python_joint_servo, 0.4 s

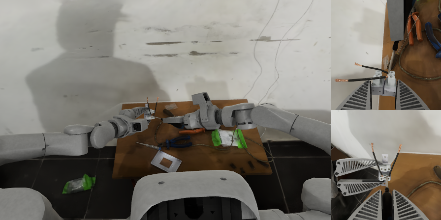R joints 1 -63 -73 -108 98 -24 4, 560 5 161, 41 76 -51, 55 -65 -52, 18. L joints -35 67 121 -122 -15 23 8, 607 95 146, 70 -46 -54, -62 -3 -78, 47. Camera -58 24 917, 67 -1 -75, -5 -100 -3
right.servo_j([0.013, -1.102, -1.266, -1.881, 1.707, -0.427, 0.061])
right.gripper.move(0.018)
left.servo_j([-0.612, 1.173, 2.113, -2.137, -0.265, 0.410, 0.145])
left.gripper.move(0.047)

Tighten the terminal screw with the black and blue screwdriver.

right.servo_j([-0.023, -1.083, -1.239, -1.794, 2.118, -0.466, -0.015])
right.gripper.move(0.000)
left.servo_j([-0.612, 1.175, 2.113, -2.133, -0.265, 0.406, 0.144])
left.gripper.move(0.004)
